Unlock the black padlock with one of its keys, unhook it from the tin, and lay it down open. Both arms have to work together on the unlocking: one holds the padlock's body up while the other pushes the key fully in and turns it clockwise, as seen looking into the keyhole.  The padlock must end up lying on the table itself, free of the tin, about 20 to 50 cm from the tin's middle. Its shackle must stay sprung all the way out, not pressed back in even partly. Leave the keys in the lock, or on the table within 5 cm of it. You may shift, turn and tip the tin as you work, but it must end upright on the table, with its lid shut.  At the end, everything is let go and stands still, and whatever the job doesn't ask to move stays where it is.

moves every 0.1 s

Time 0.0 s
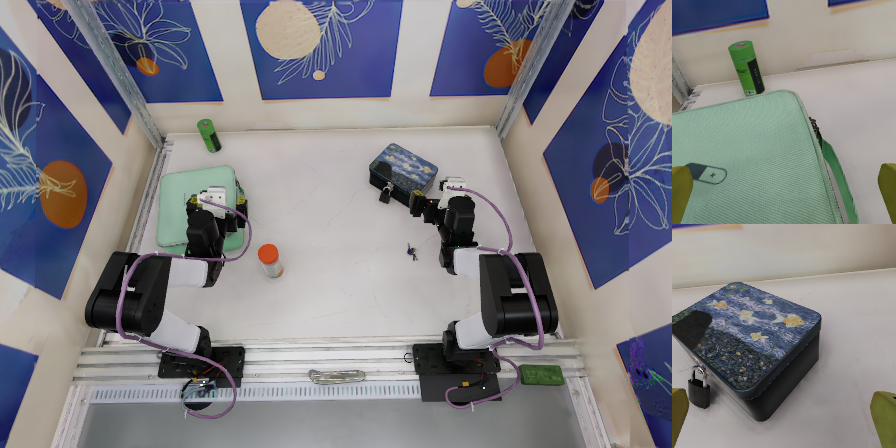C559 R561710399494532595599512502093 L416705396490523597599515506093

R497506495492500499488
R493511489485499499488
R491514483479499498480
R489509481477499497486
R489511477475499496480
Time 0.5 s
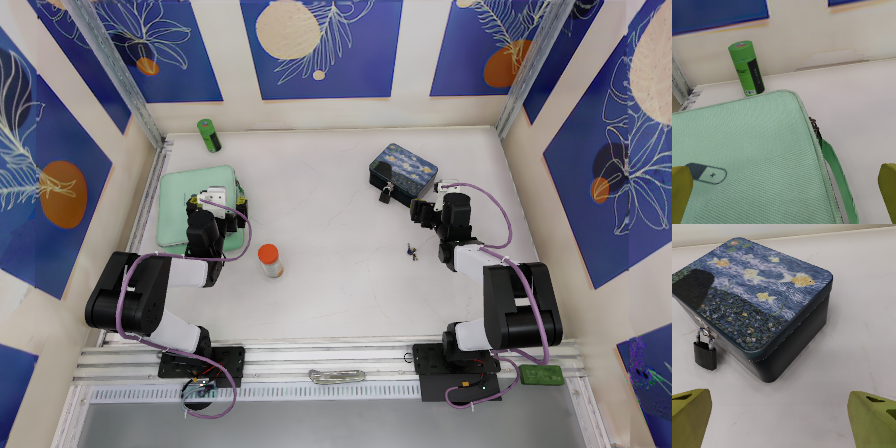C559 R558715395492550586599511502066 L416705396490523597599515506093

R491518473472500496486
R493521469470500496480
R493520467470500496486
R494515466471501496480
R493514465471500495486
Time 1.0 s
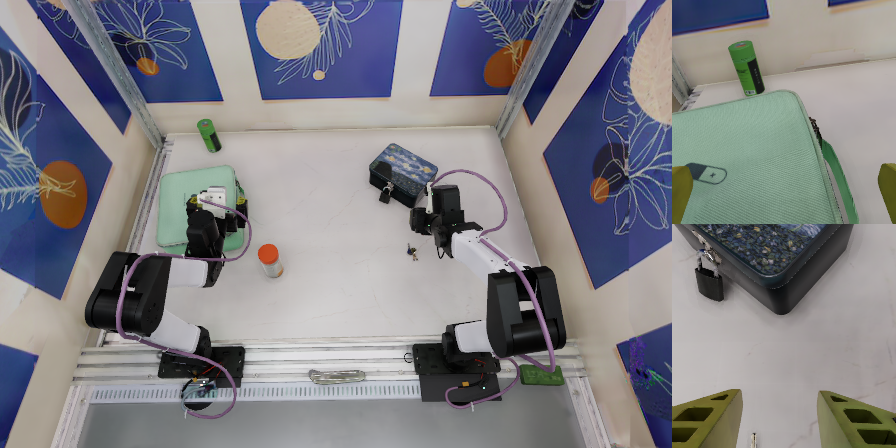C559 R554720386492573568600509502037 L416705396490523597599515506093

R494513463470501495480
R494514461468501494487
R495516458467501494493
R496516456467500494500
R497517456469500494500
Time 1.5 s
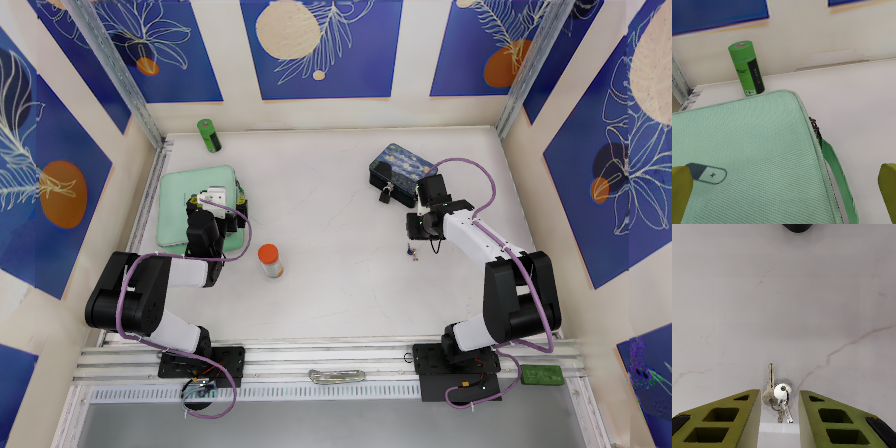C559 R549724375494592538600506501017 L416705396490523597599515506093

R497516459471500494500
R497514464475500495500
R498511470479500496500
R498508475483500497500
R498506478485500497500
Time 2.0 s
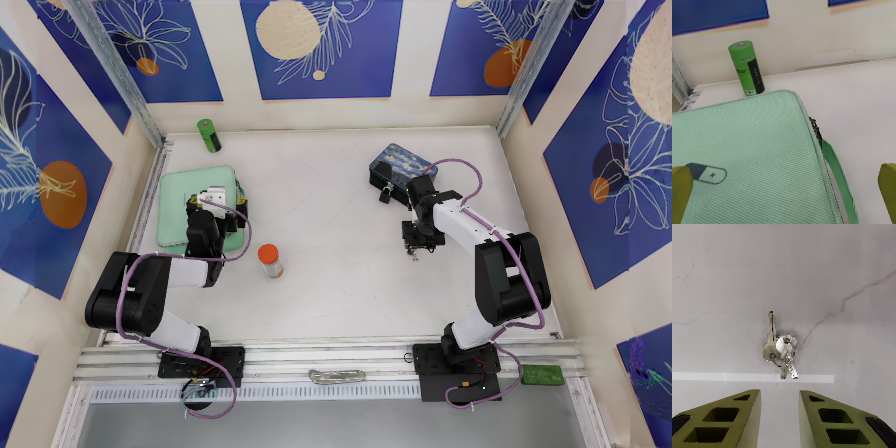C559 R548728367498598517600502501017 L416705396490523597599515506093

R497505480486500498500
R497504481487500498500
R497504481487500498500
R497503481487499498500
R498502483489500499500
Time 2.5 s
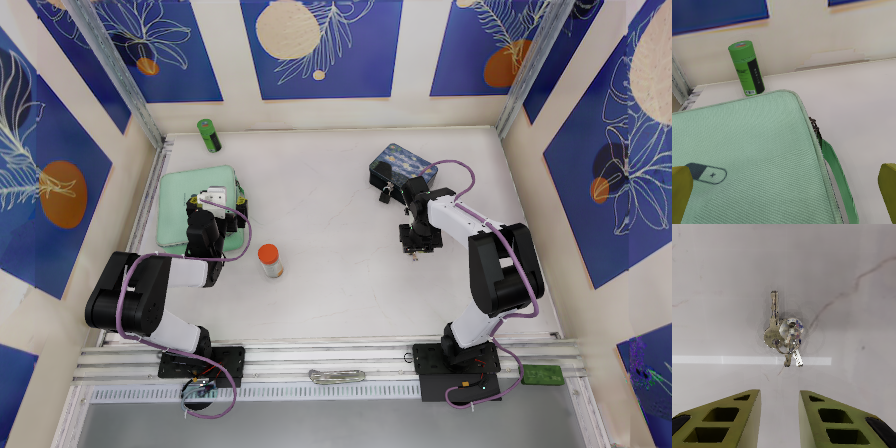C559 R547731364500600508600500501017 L416705396490523597599515506093

R499500485491500499500
R499498487493500499500
R499498488493500499500
R499498488493500499500
R499498488493500499500
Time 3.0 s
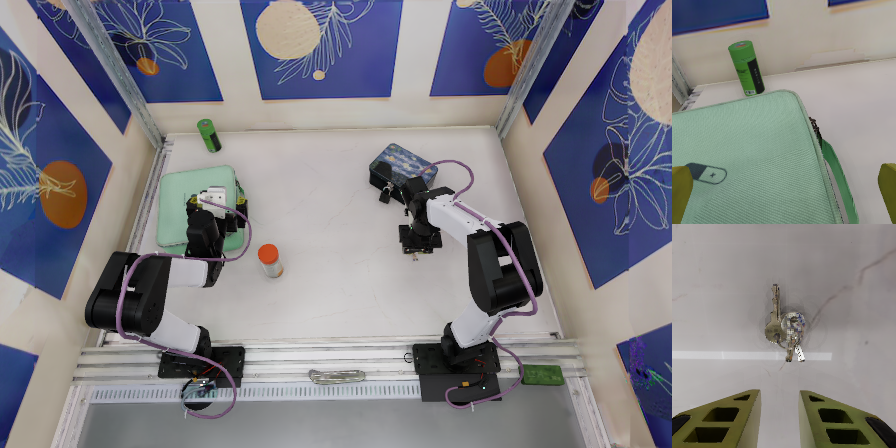C559 R547731363500600505600500501017 L416705396490523597599515506093

R500499489494500499500
R501500490495500499500
R501500493497500499500
R501500497
hold
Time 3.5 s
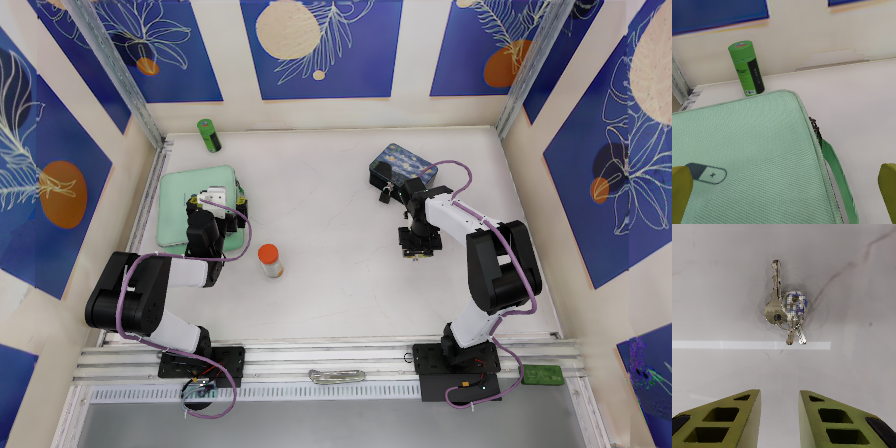C559 R547731360501600500600499501017 L416705396490523597599515506093

hold
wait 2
R499505511
R499509521500499500500
R499508519
R500509521
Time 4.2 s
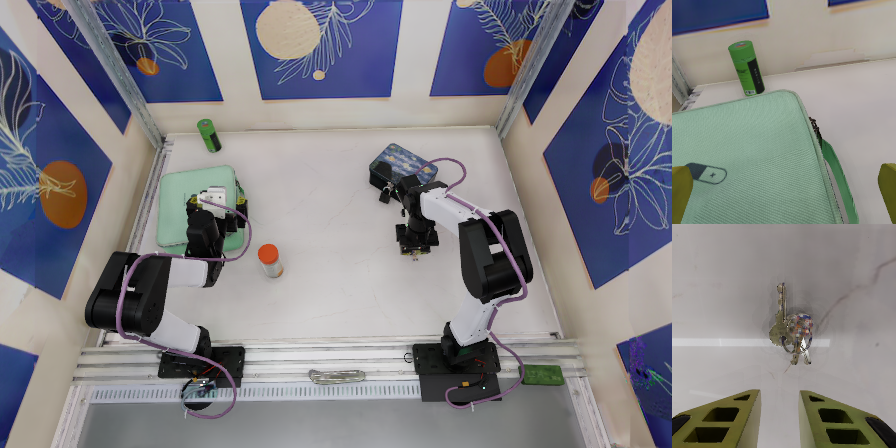C559 R546733363502600497600499501017 L416705396490523597599515506093

R500507521503498501500
R500508525504498501500
R501506521504498502500
R501507519505499502500
R501507518505499502500
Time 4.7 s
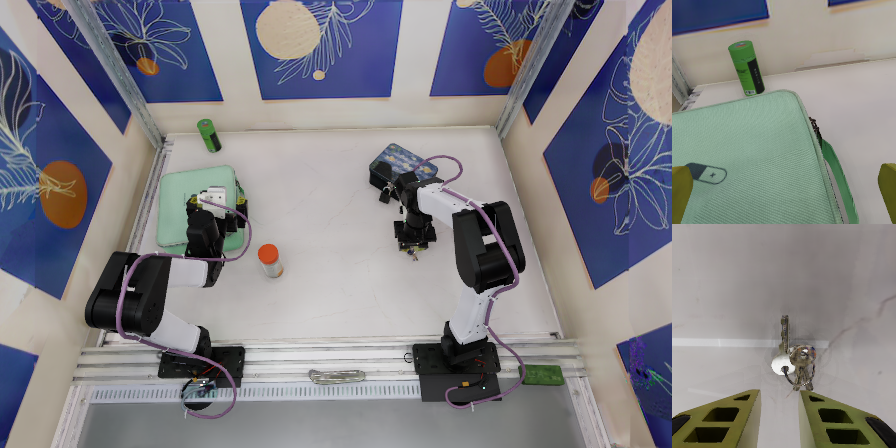C559 R545735367502600496600498502017 L416705396490523597599515506093

R501508518504499501500
R501508519504499501500
R501507519505499501500
R502507518505499502500
R502506517505499502500
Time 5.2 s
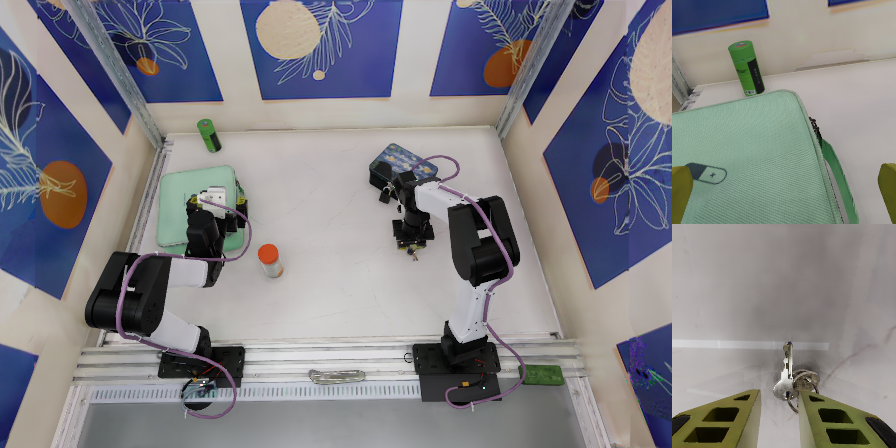C559 R545738370502600496600499503017 L416705396490523597599515506093

R502505515505499501500
R501503513505499501500
R501502512504499501500
R501501511504499501500
R502502511504499501500
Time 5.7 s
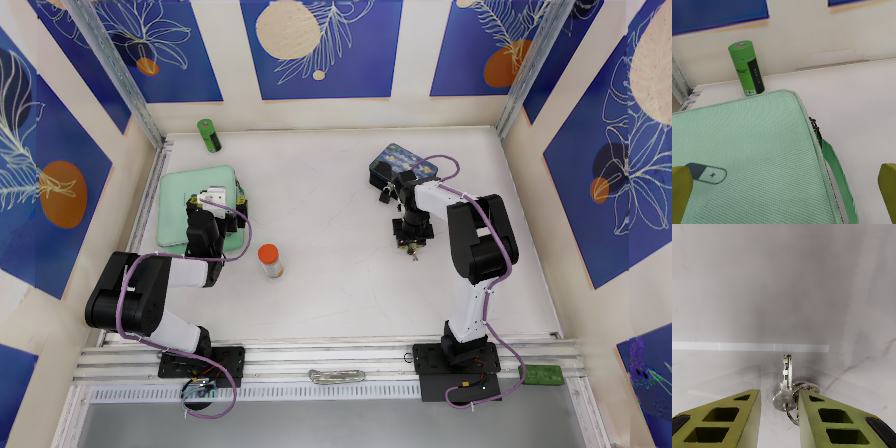C559 R545739371501600497600499503017 L416705396490523597599515506093

R502502509504500501500
R502502508503500501500
R501502505
R501501502
hold
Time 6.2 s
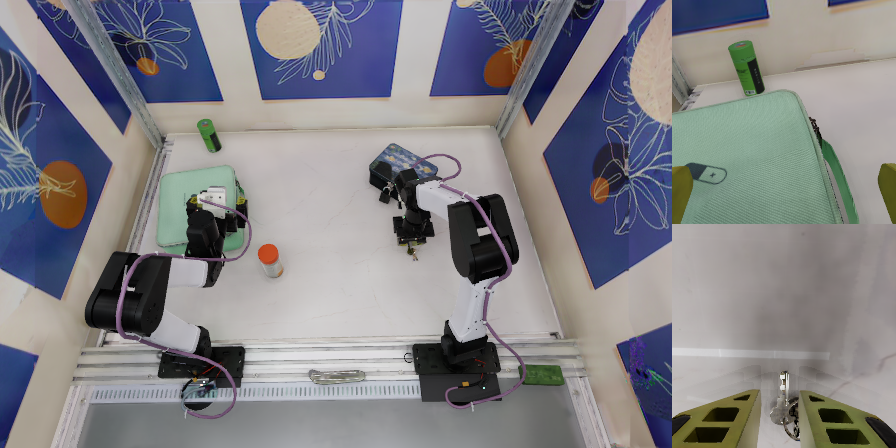C559 R545739374500600500600500503017 L416705396490523597599515506093

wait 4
R500502499
R501503499
R501505499
R501506499
R501506498
R502507497
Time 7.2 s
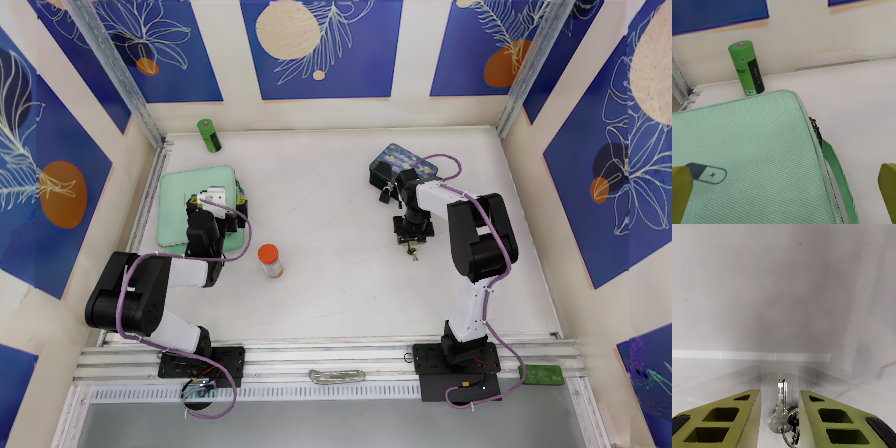C559 R546740375500600501600500503017 L416705396490523597599515506093

R502506497
R502505496
R501505495
R501504494
R501504494
R501504494
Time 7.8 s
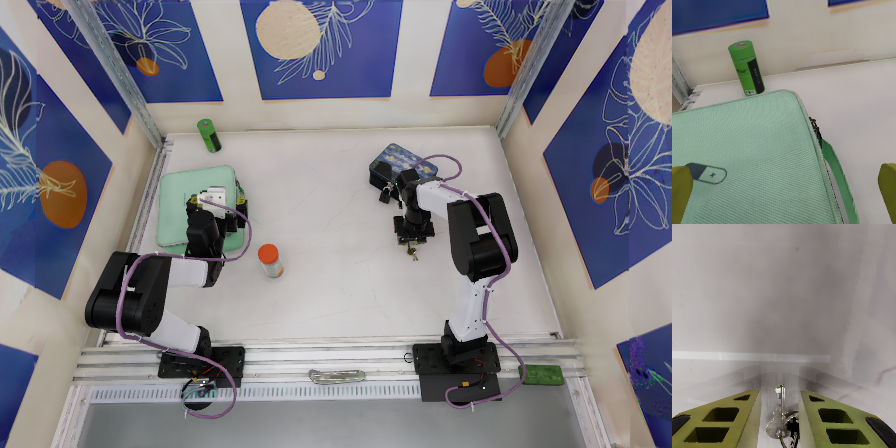C559 R546741375500600501600500503017 L416705396490523597599515506093

R501504495
R500502497
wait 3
R500502499
R500502500
hold
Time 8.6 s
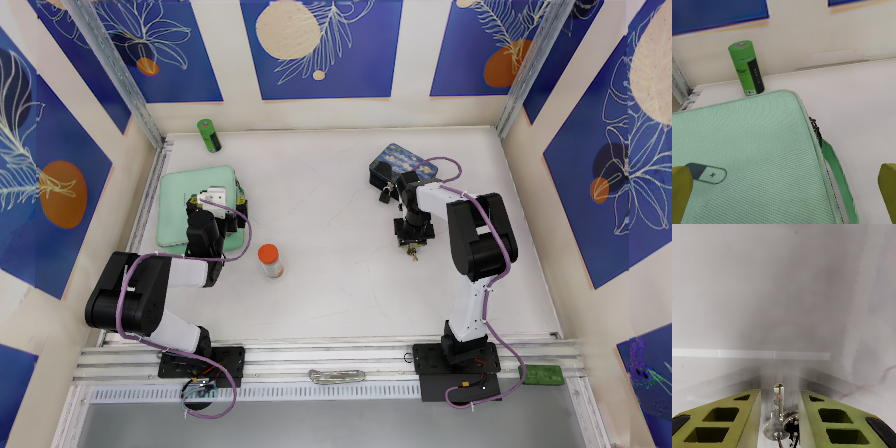C559 R546742374500600500600500503017 L416705396490523597599515506093

hold
R499504500
R500503500
R500502500
hold
R500501499500500500495
R500500500500500500495
R500500500500500500495
R501500500500500499495
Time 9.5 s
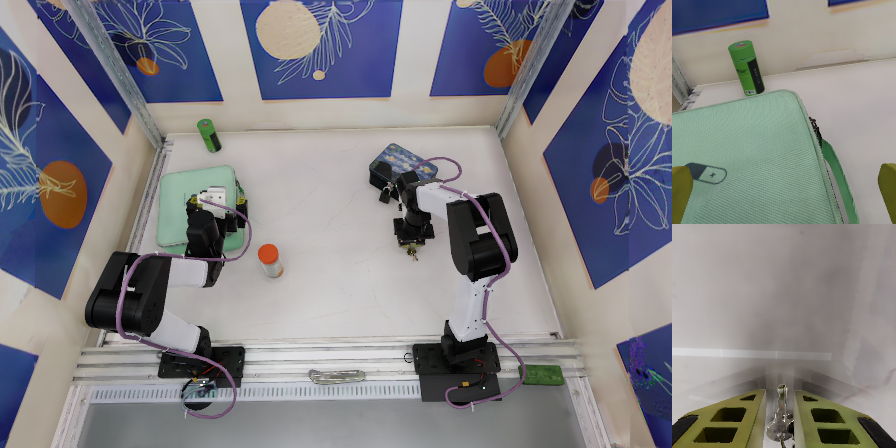C559 R546742374499600500600501503010 L416705396490523597599515506093

R501500500500500499495
R501500500500500499495
R501500500500500499495
hold
hold
hold
R501500500500500499508
hold
hold
R501499500
R501500500
R500500500
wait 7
R501498500
R501495500
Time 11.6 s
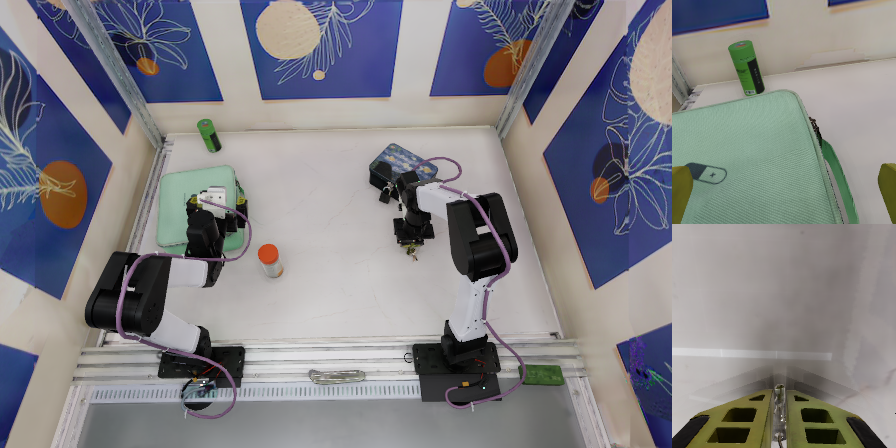C559 R546742374499600500600501503004 L416705396490523597599515506093

R501490500
R501485500
R499475500
R497467500
R486459501502502509500 L507497498500502499488
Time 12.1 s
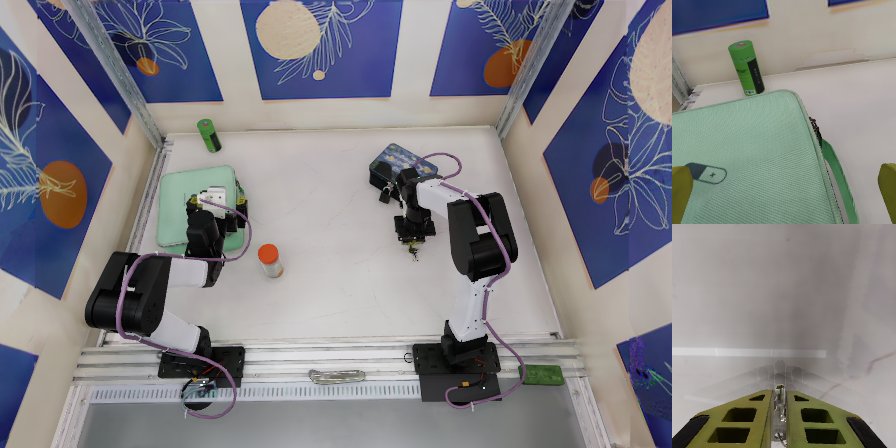C559 R547739375502600499600498503004 L416705396490523597599515506090

R475455501505504514500 L514493496501504497488
R471456500505505517500 L515491495501504497494
R463453501506506520500 L519487494502505496488
R456453501506506523500 L521487493502505495489
R458456499505505522500 L518490493501505495494
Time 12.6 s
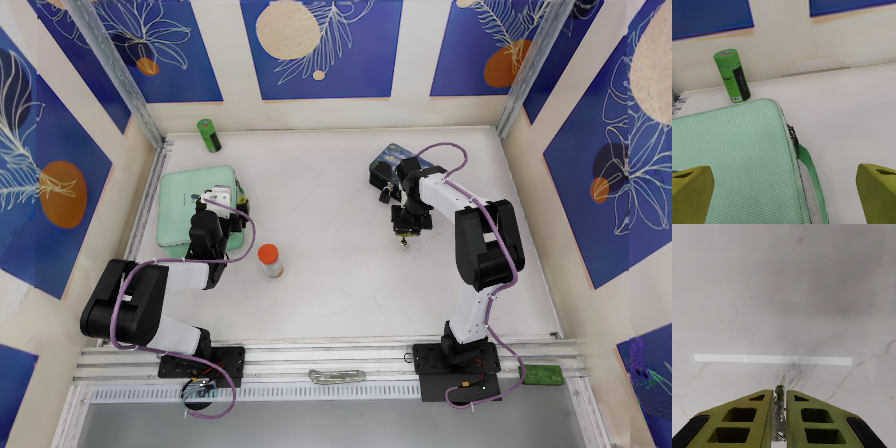C559 R539729376489599505599511497004 L422702395496522598599512501071

R455455500506505524500 L519490492501505495488
R452454501507506526500 L520489491501505494488
R457458501506505523500 L519491492501505495494
R452457505508505525500 L520490492501505494488
R449456509509506528500 L521490491501506494488
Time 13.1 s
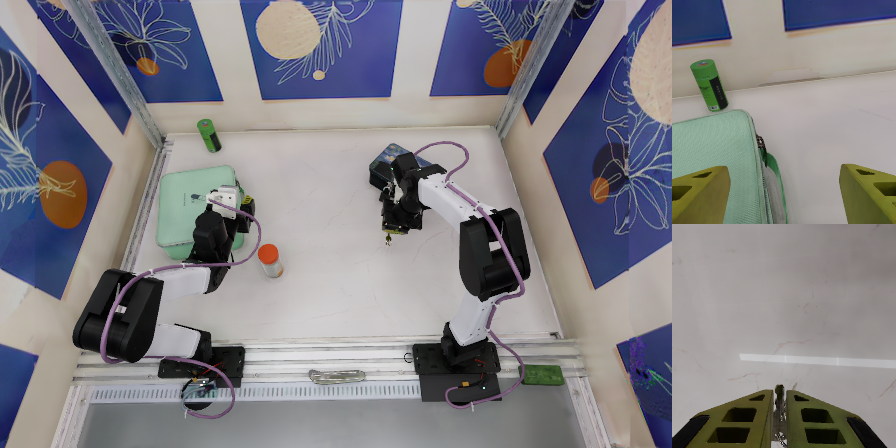C559 R528721375472596508595528489004 L429698393504520598600507494051

R455460511510504525500 L518491492501505495493
R452458512511504527500 L519488492501505495488
R449458512510505529500 L522487491501506494488
R456463509509503525500 L518489493501505495494
R454461509509503527500 L519485493502505494488
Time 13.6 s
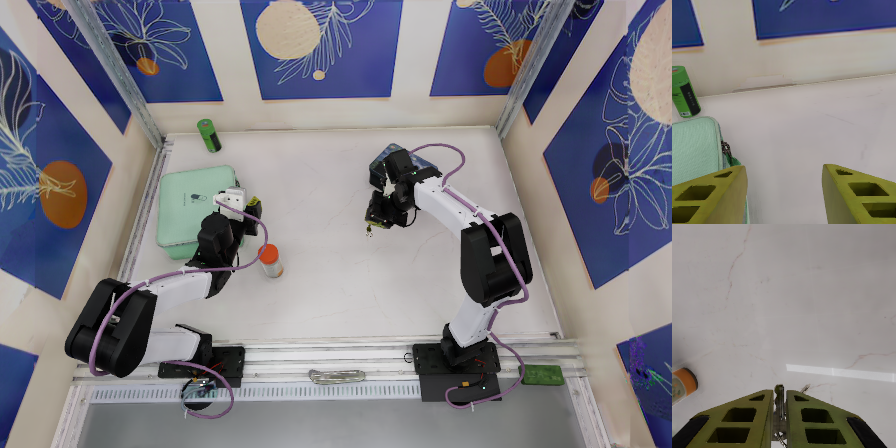C559 R516715379455588516586548483004 L437695390512519597599503487033

R451458510510504529500 L520483492502505494488
R445452510510504533500 L526479490502507493493
R442446511511504535500 L527475490503507492500
R454449510511502529500 L518479494503504493500
R456445510511502529500 L518477495503504493500
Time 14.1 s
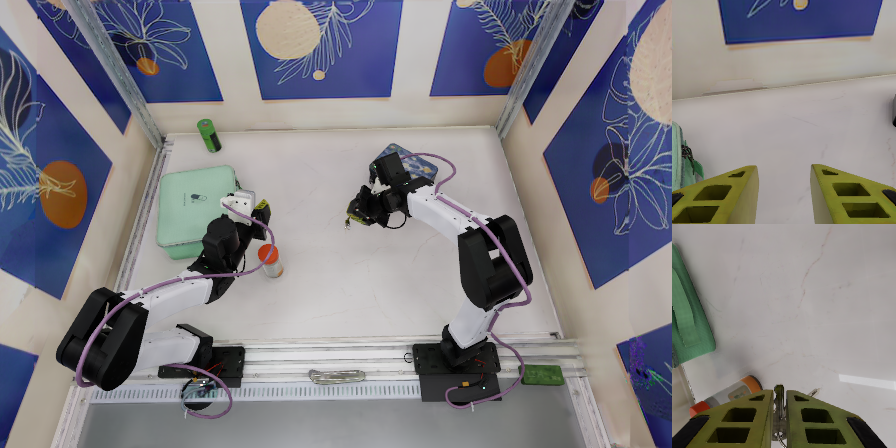C559 R502711382438574525571567477004 L446692385523518596597497478024

R455441509512502530500 L520474495503504493500
R460444506511500527500 L517473496504504494500
R458441505512499528500 L518470496504504493500
R456437507512500530500 L519470495504504492500
R461441504512499527500 L519473496503504493500
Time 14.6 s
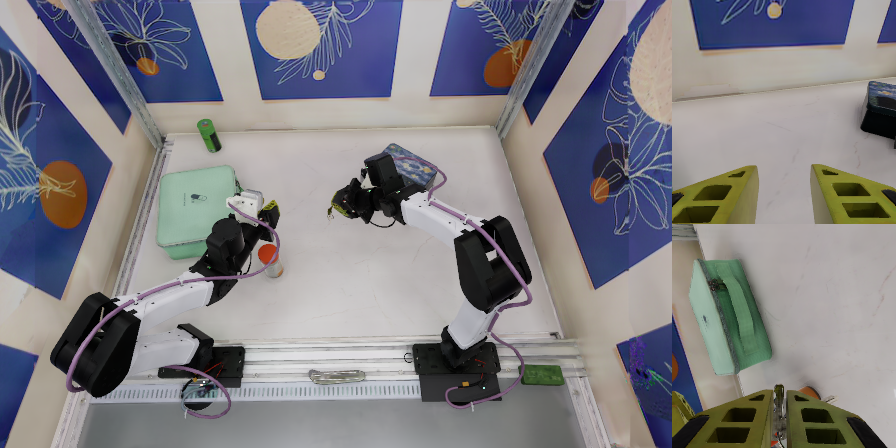C559 R490703386426559534553581475004 L454688382531517594595492470024

R460441503512499527500 L519472496504503493500
R463444503512499526500 L516472497503502493500
R464447503511498525500 L517472497503503493500
R471454502510498521500 L511474499503501494500
R475460502510498519500 L509475499504500494500
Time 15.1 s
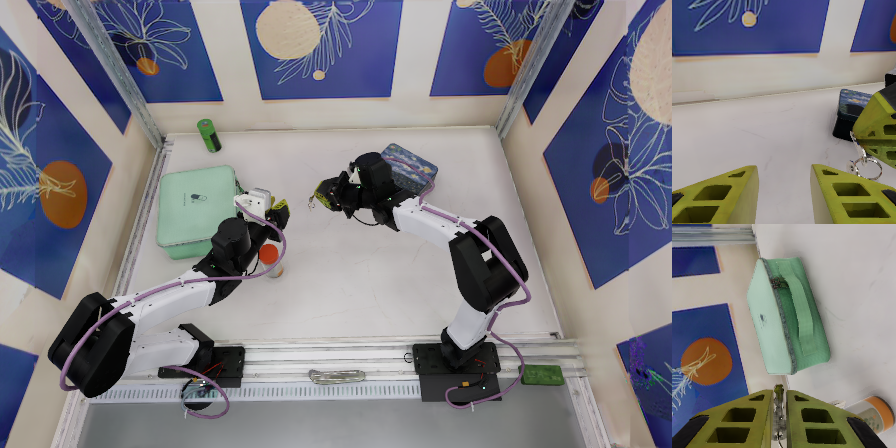C559 R480693388418541539535591478004 L460685380537515592593488464024

R478464500509498517500 L508477499503500495500
R479466498509498516500 L508476499503500495500
R481467497509497515500 L506475500504500495500
R484468498509498514500 L506476500504500495500
R485469498509498513500 L505477500504500495500
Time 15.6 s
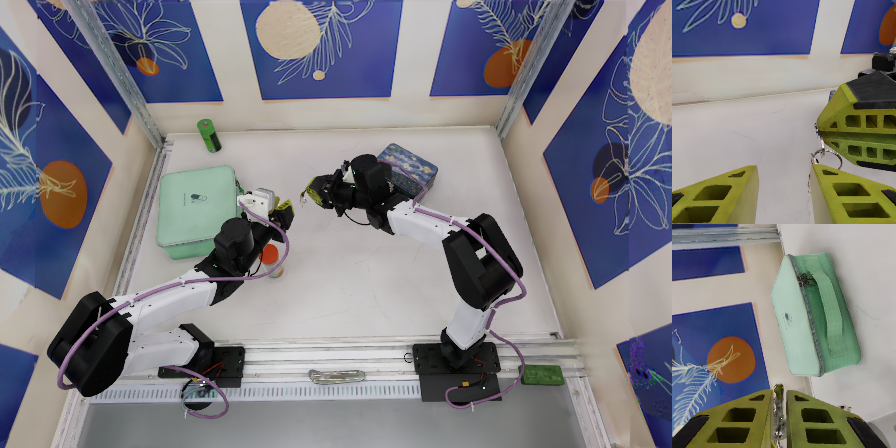C559 R475689389415532541525595479004 L463683379540514590591487462024

R485470497508498513500 L506476500504500495500
R485470496508497513500 L506476500504500495500
R488472496508497511500 L505477500503499495500
R491474496508497509500 L502479501503499495500
R492475495508497508500 L500480502503498496500
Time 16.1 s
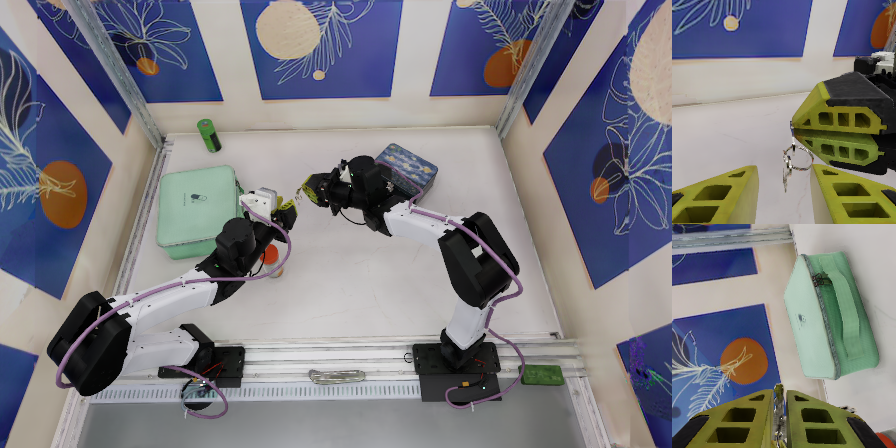C559 R473688390414527543519596479004 L465682378542514590590486460024

R493476494508496507500 L499481502503498496500
R493476494508496507500 L499481502503498496500
R493477494508496507500 L499480503504498496500
R494478494508496507500 L500482502504498496500
R495481495507497506500 L500489501502499498500
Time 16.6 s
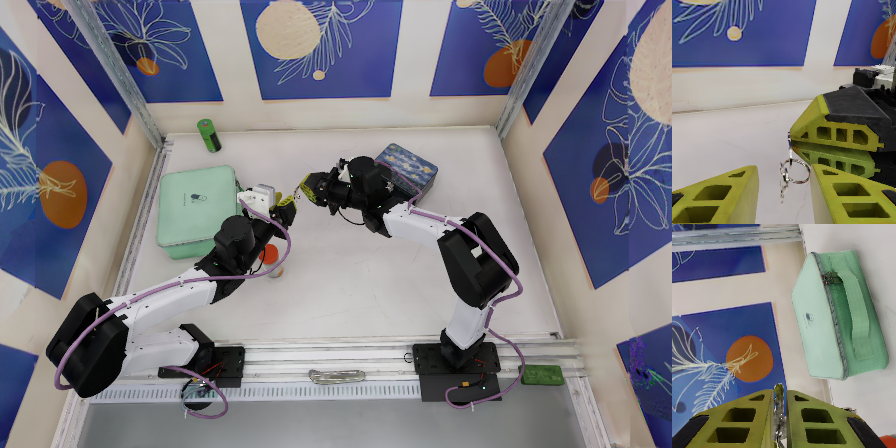C559 R472685389413523543517597482004 L465678379541511591591484461024

R497483497505497504500 L500494500
R498486497504498503500 L500496500
R499490498502498502500
R500491499
R500493499
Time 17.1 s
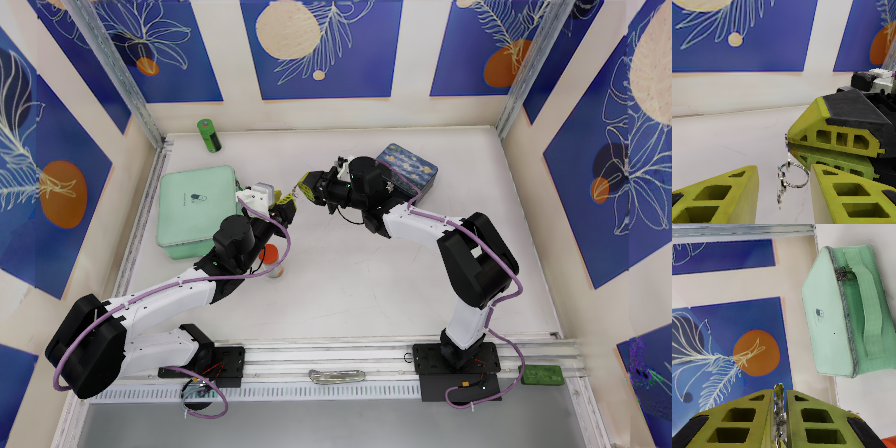C559 R471683389411519541514598485004 L465677379541509591591484461024

R501494500
R501494500
R501494501
R501495501
R501495501
R501497501
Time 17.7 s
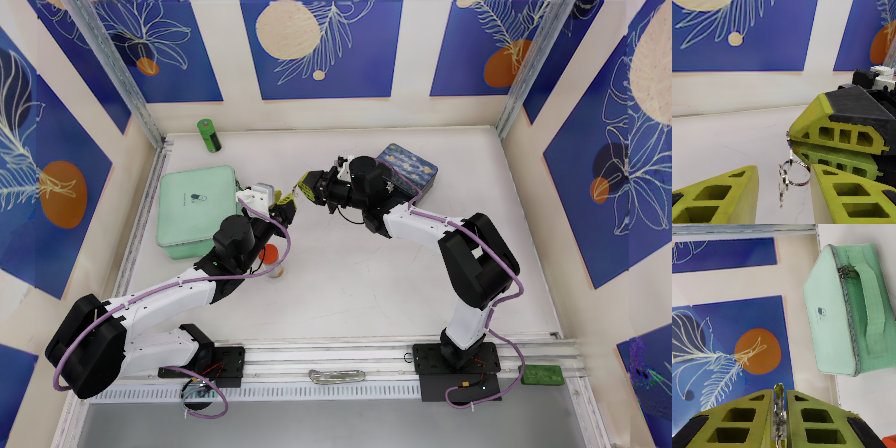C559 R471683388411519541514598486004 L465677379541510591591484461024

R501498501
hold
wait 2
L504500506
L507500510
L510501513
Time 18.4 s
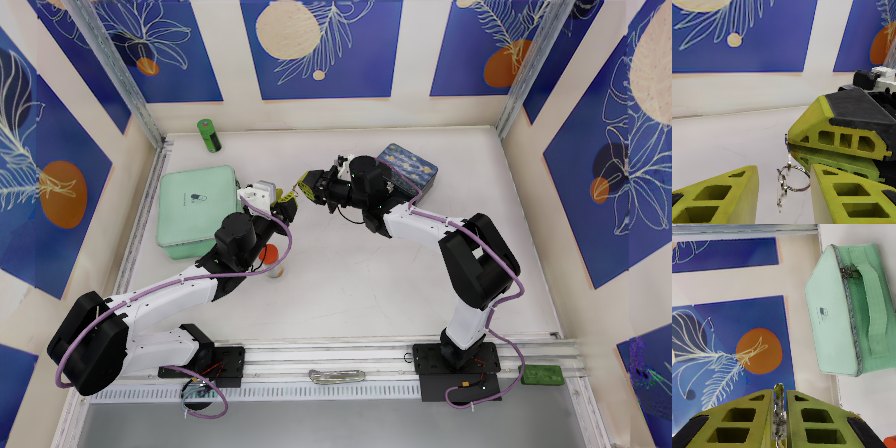C559 R471682388411518541514598486004 L466677381540510591591484461024

L507503509
L505501508
L504498508
L505497510
L505498511
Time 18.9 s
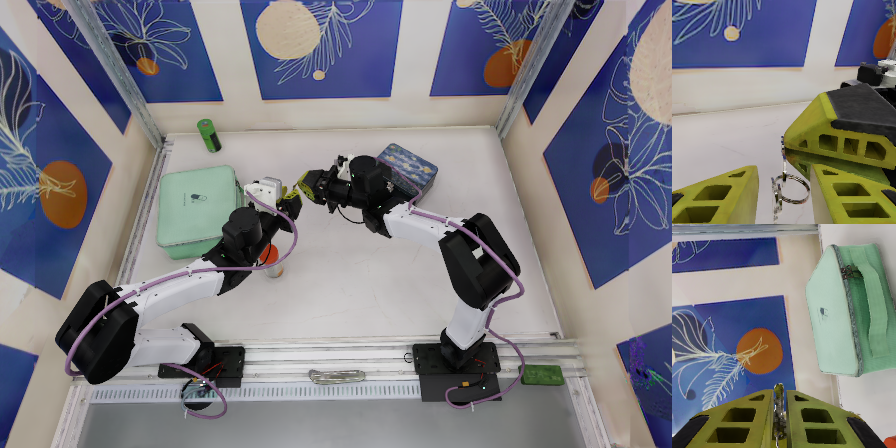C559 R471682388411518541514598486004 L468678383540512591591484462024

L505497511503501498500
L505496509503501498500
L503495507503501498500
L501495505503500498500
L501495504503500498500
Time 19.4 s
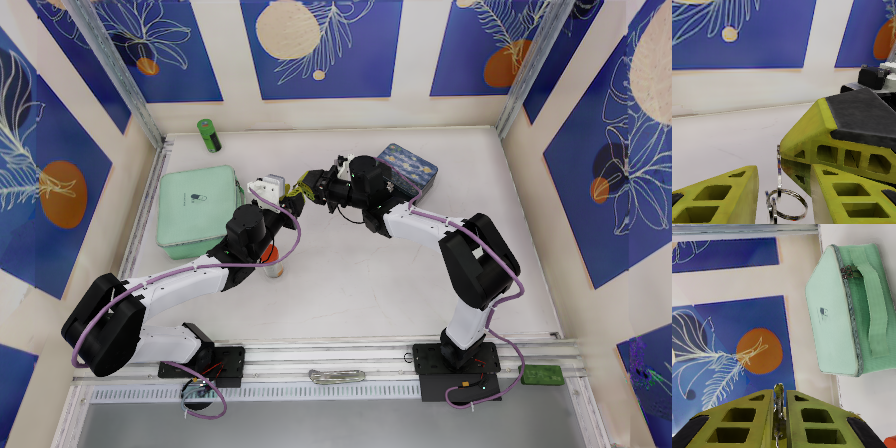C559 R471682388411518541514598486004 L470678385540512591591484462024

L500496504
L501497504
L500497503
L500498502
L500498501
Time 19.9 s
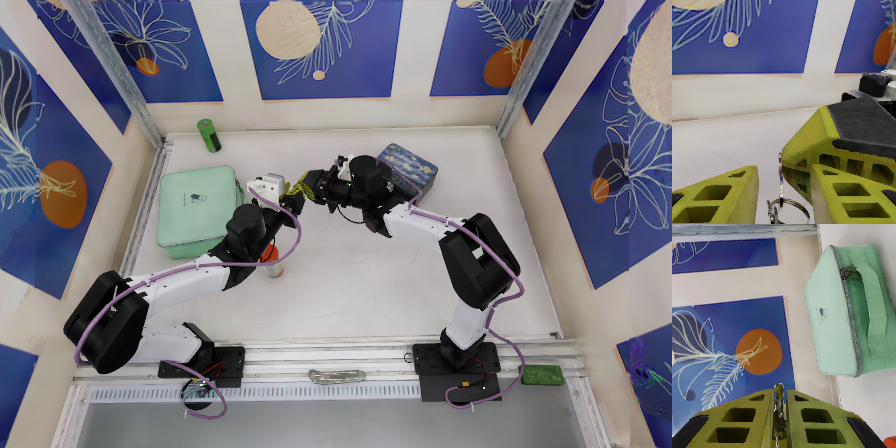C559 R471682388411518541514598486004 L470677386540510591591484462024

hold
hold
hold
hold
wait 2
L499500500
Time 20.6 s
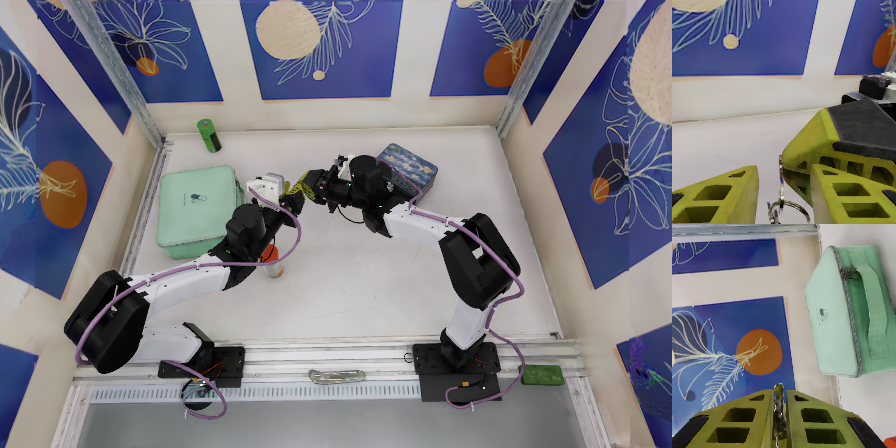C559 R471682389411518542514598486005 L470677386540509591591483462024

hold
L499500500499501500491
L499500500499500500491
L499500500499500500486
L499500500499500500488
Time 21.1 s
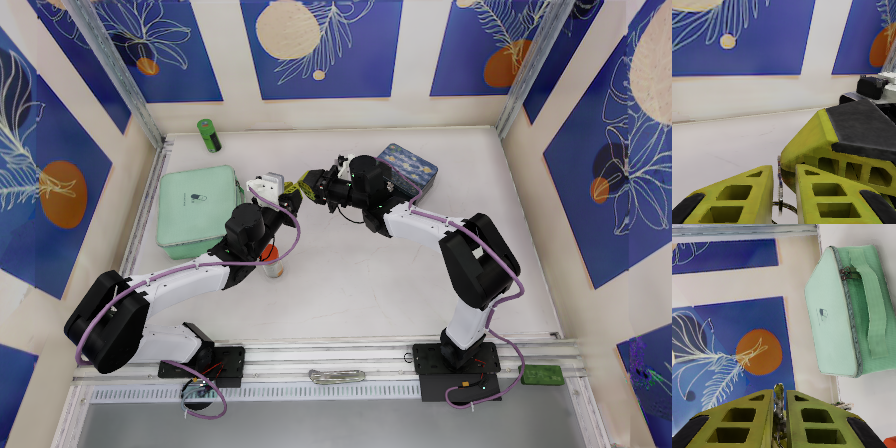C559 R471682389411519542514598486005 L470677386541509591590483461005

L498500500499499500492
hold
hold
hold
hold
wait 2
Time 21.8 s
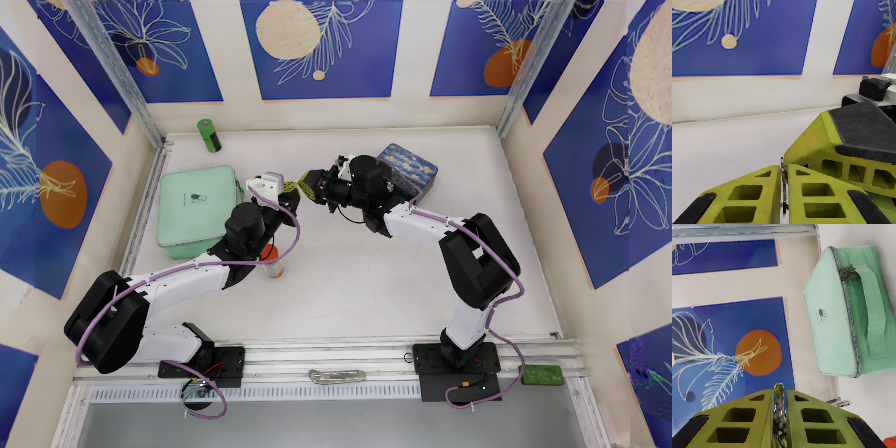C559 R471682389411519542514598485005 L470677386541509591590483461001

hold
hold
R499500500501500500540
R499500500501500500540
R499499500501500500525
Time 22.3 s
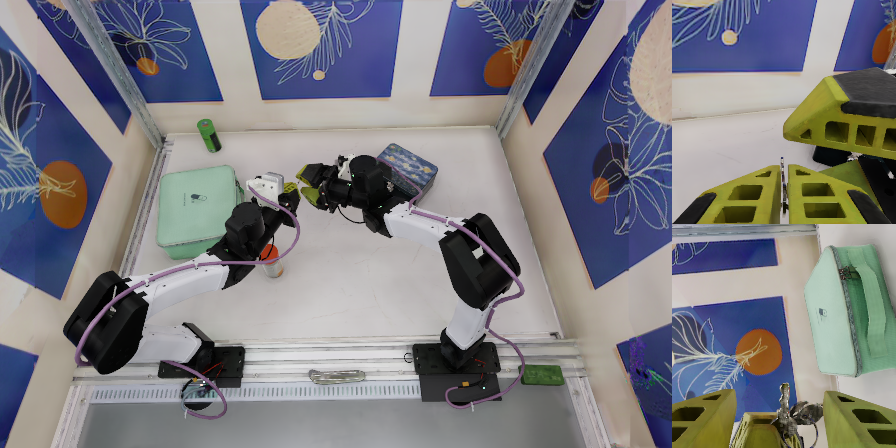C559 R471682389411519541514598485044 L469678386541511591591483461001

hold
L500498500
L500498500
L499498500
L499498500
R505498495
R510497491
R514497487
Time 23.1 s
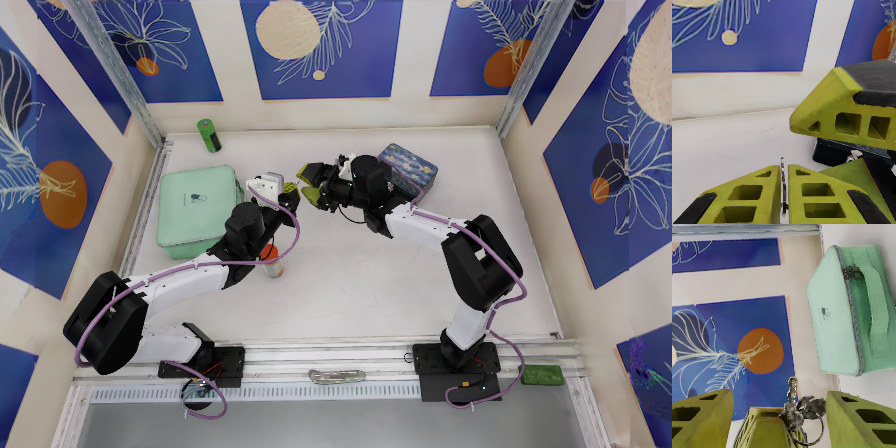C559 R472680387411517542513598487046 L469678386541511591591483461001

R512501489
R511506492
R510510494
R511511492497500498500
R511509492
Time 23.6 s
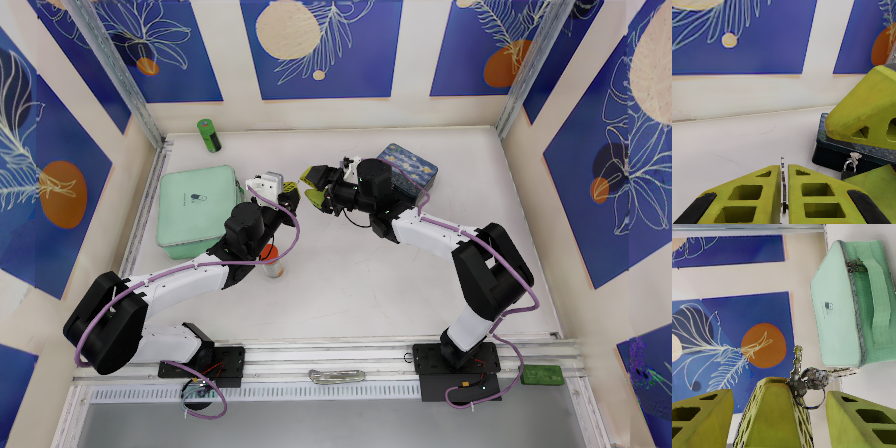C559 R474678384411516542513599488046 L469677386541510591590483461001

R511507491
R511509492497500498500
R510511494497500498500 L500502500
R508513497496500498500
R507515498496500498500 L500502500
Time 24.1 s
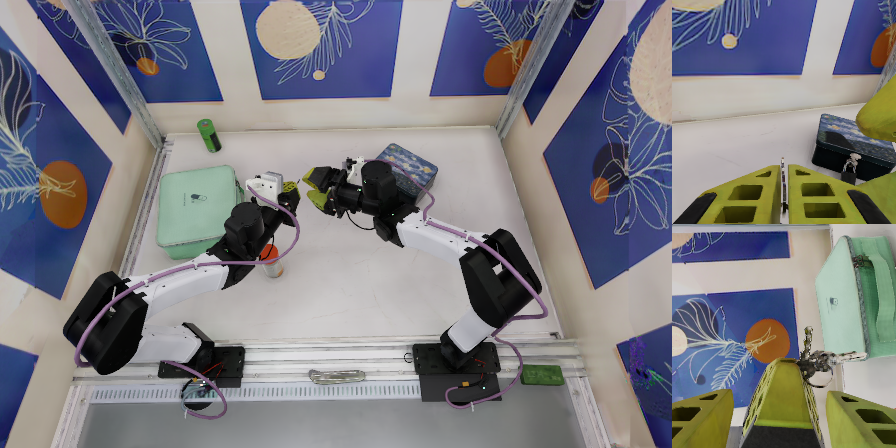C559 R476676381410515541512599490046 L469677386541509591590483461001

R507515499496500497500 L500502500
R507515500496501498500
R507514500496501498500
R506512500497501498500
R503506500
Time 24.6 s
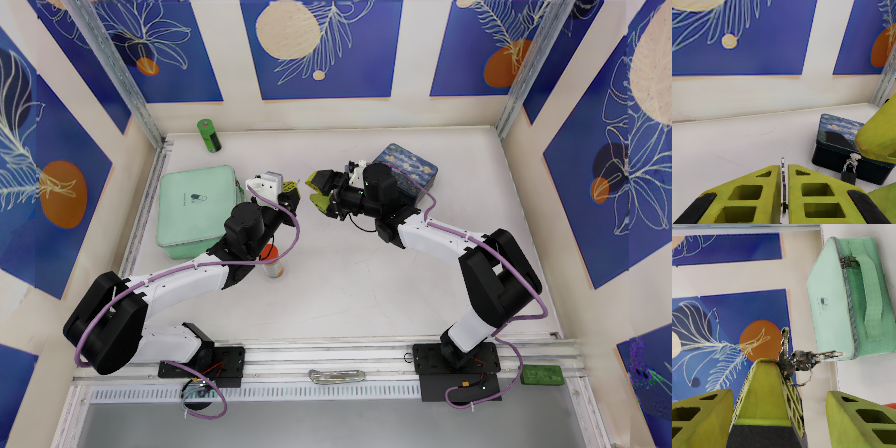C559 R477679381411517541513598488046 L469677386541509591590483461001

R501502500
hold
hold
hold
hold
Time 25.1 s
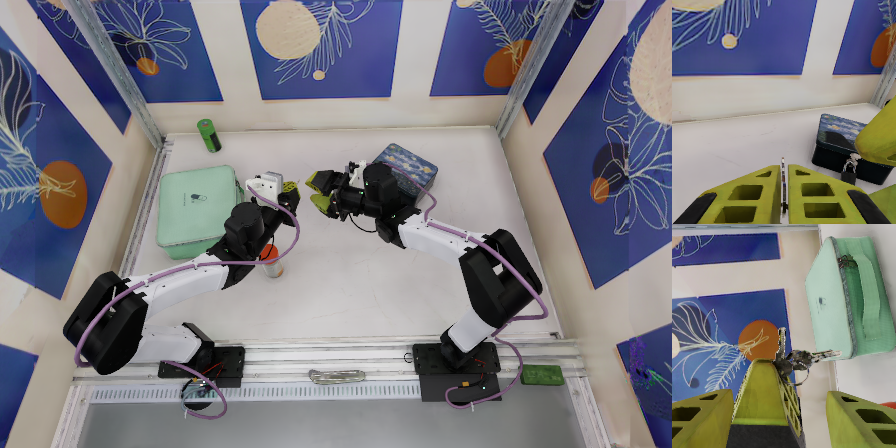C559 R477680381411518541514598487046 L469677386541509591590483461001

hold
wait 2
R510510505501504493506 L497502500
R520520511503509486506 L494504500
R528529515504512480500 L493504500500500499500
R532535517504514476500 L492502501
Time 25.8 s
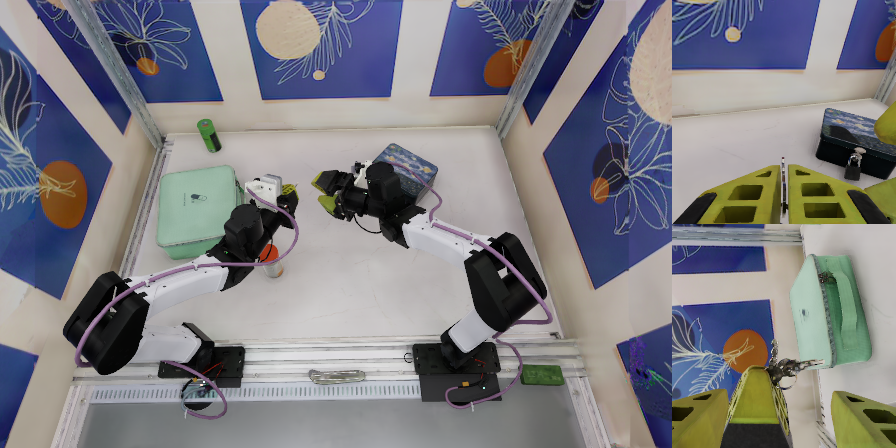C559 R481682383414524545521597488051 L468679386540511591591483462001

R532540518504515474500 L494498501501501497500
R533542517504515472500 L497497501501502496500
R532542517504515471500 L499497501500502496500
R532540518504515471500 L502498500500502496500
R531538519504515471500 L503499501500502497500
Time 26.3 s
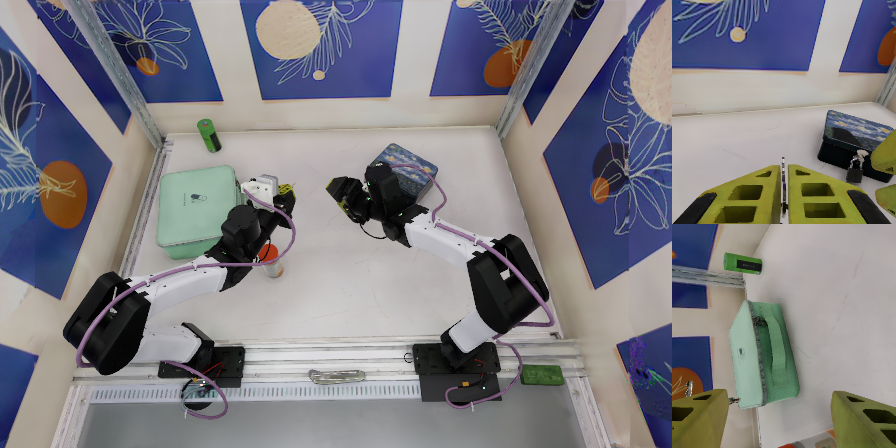C559 R491695388432545558547587487051 L466680387540510591591481463001

R529537519505514471500 L504500501500503497500
R528538519504514470500 L505502502499503497500
R527539520504514470500 L506505502499503497500
R526538520503514469500 L506507503498502498500
R524534519504514469500 L506509503498502498500
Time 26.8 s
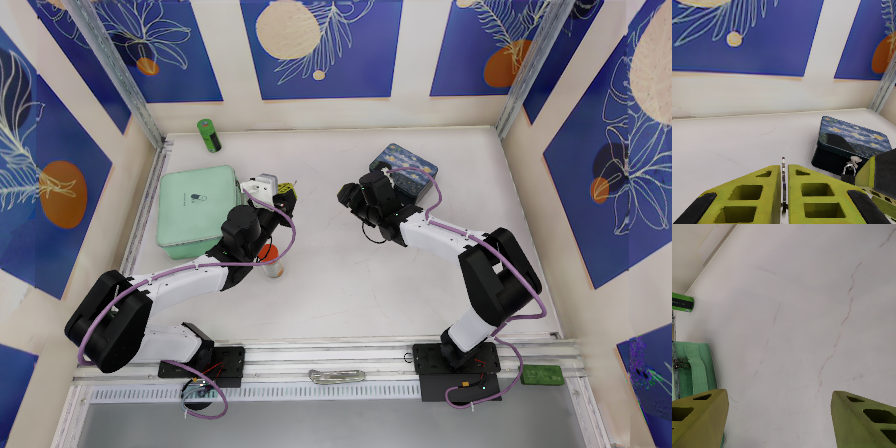C559 R504709394462561570572567480051 L467679387541508591590478462001

R525529519505513470500 L505509503498502498500
R527528518505513470500 L505508502498503498500
R530528518504514469500 L504508502498503498500
R530528517504514469500 L504508502498503499500
R530527517504513469500 L503509503497502499500
